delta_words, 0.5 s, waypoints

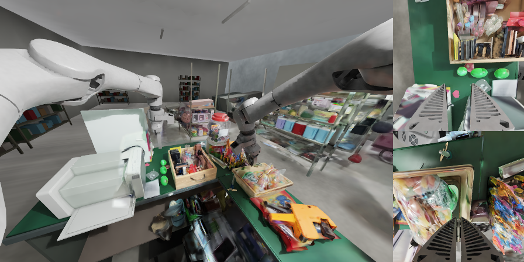R 344 433 512, 39 91 12, -28 -1 96, 5. L -225 381 619, -5 99 13, 33 14 -93, 57. Base. Camera 566, 2 41 91, 100 -4 0

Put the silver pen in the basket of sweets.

R right 2 down 46 near 2 close 5 L tipaway 0 open 2 B500500500
